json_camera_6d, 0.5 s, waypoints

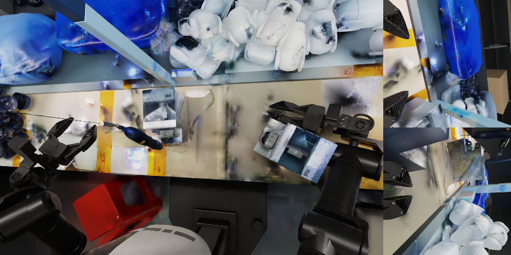R 281 -62 776, -76 -27 59, 35 -94 2, 15. L -363 -26 756, 37 -75 56, 93 26 -26, 92. Camera 849, -27 -7 -96
{"right": {"position": [0.281, -0.062, 0.776], "rotation": [-0.542, -0.223, -0.811, 0.349, -0.937, 0.025], "gripper": 0.015}, "left": {"position": [-0.363, -0.026, 0.756], "rotation": [-0.051, -0.613, -0.788, 0.929, 0.260, -0.262], "gripper": 0.092}}

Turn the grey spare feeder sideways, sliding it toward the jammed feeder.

{"right": {"position": [0.274, -0.058, 0.781], "rotation": [-0.539, -0.225, -0.812, 0.337, -0.941, 0.037], "gripper": 0.018}, "left": {"position": [-0.363, -0.026, 0.756], "rotation": [-0.051, -0.613, -0.788, 0.929, 0.260, -0.262], "gripper": 0.092}}
